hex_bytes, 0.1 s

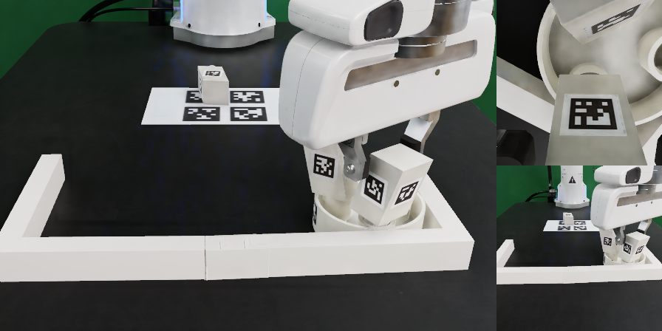R 115 220 438, 0 100 1, 82 0 58, 47. Camera 312, 1 47 88, 100 -2 0

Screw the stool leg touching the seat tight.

8027FA80F8008008006D5
